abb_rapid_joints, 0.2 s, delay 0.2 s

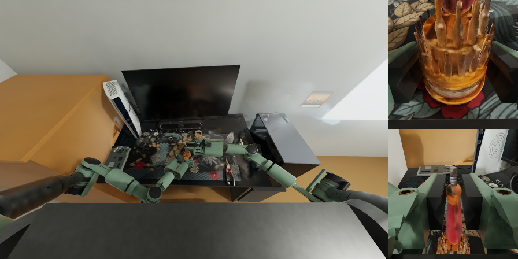R joints 114 -79 -120 -78 109 40 -84, 481 40 153, 17 97 -14, 99 -17 1, 14. L joints 54 83 11 -97 31 82 -104, 488 48 29, 79 -35 -50, -41 -91 0, 50. Torso joints 597. Base. Head 0 49. Camera 106 -1 740, 65 1 -76, 0 -100 -1
T_ROB_R: MoveAbsJ [114.5,-79.4,-120.0,-77.9,108.9,39.8,-84.1], vmax, fine, tool0;
T_ROB_R: g_MoveTo 14.1;
T_ROB_L: MoveAbsJ [53.7,83.5,11.2,-97.2,30.6,82.4,-104.0], vmax, fine, tool0;
T_ROB_L: g_MoveTo 49.6;
Set_torso [597.3];
Set_base [0.0,0.0,0.0];
Set_head [0.0,48.7];

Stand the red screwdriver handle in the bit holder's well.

T_ROB_R: MoveAbsJ [112.9,-82.1,-118.6,-71.3,112.6,42.2,-93.5], vmax, fine, tool0;
T_ROB_R: g_MoveTo 0.0;
T_ROB_L: g_MoveTo 39.6;
Set_base [-0.1,0.0,0.0];
Set_head [0.0,48.6];
